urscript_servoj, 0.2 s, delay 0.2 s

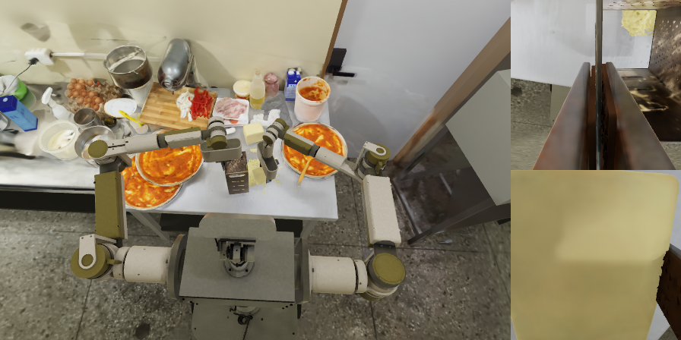R joints -11 85 -63 81 84 125, 495 -68 97, 0 0 -100, -92 -39 0, 72. L joints -7 75 -93 -98 91 -88, 444 108 247, -1 -1 -100, 19 -98 1, 2. Camera -124 -37 1326, 46 1 -89, 5 -100 1
servoj([-0.1864, 1.4841, -1.0958, 1.4096, 1.4747, 2.1883]) # right
rq_move(37) # right
servoj([-0.1285, 1.3102, -1.6187, -1.7019, 1.5880, -1.5403]) # left
rq_move(249) # left

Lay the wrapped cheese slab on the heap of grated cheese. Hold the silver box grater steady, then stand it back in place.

servoj([-0.1964, 1.7379, -0.6362, 1.4312, 1.4445, 1.8635]) # right
rq_move(68) # right
servoj([-0.1003, 1.1963, -1.5148, -1.6715, 1.6107, -1.3323]) # left
rq_move(255) # left
